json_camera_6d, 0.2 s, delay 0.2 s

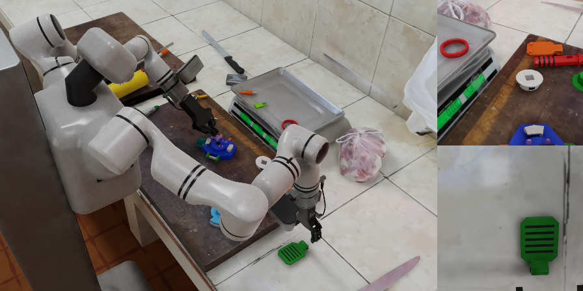R 217 210 1136, 14 64 75, -56 -57 60, 59. L -13 -40 1364, 65 72 26, -42 62 -66, 5. Camera 1010, 0 -73 -68
{"right": {"position": [0.217, 0.210, 1.136], "rotation": [-0.815, 0.508, -0.279, -0.561, -0.573, 0.598], "gripper": 0.059}, "left": {"position": [-0.013, -0.040, 1.364], "rotation": [0.632, -0.322, -0.705, -0.423, 0.619, -0.662], "gripper": 0.005}}

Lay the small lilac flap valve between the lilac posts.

{"right": {"position": [0.217, 0.210, 1.136], "rotation": [-0.815, 0.508, -0.279, -0.561, -0.573, 0.598], "gripper": 0.060}, "left": {"position": [-0.002, -0.033, 1.364], "rotation": [0.634, -0.318, -0.705, -0.424, 0.619, -0.661], "gripper": 0.000}}
